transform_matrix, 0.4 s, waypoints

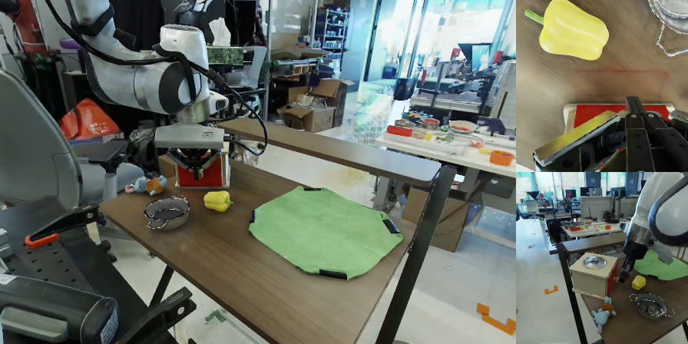R 613 243 63, 16 19 -97, -77 64 0, 0. Camera 244 -343 379, 65 64 -41, 72 -70 3
matrix: -0.622 -0.767 0.160 0.613 -0.742 0.642 0.193 0.243 -0.251 0.002 -0.968 0.063; gripper: 0.000

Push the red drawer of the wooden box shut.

matrix: -0.635 -0.754 0.167 0.621 -0.730 0.656 0.190 0.250 -0.253 -0.001 -0.968 0.059
